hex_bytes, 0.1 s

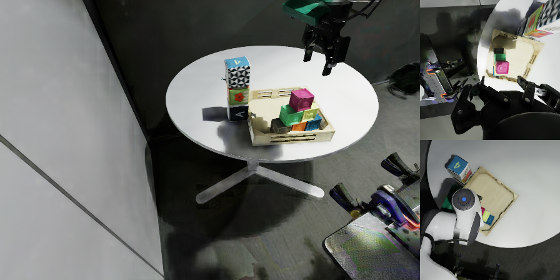R 281 300 561, 0 100 0, -23 0 97, 88. Camera 568, -6 71 70, 100 9 0

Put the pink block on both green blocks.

800800800800800800000
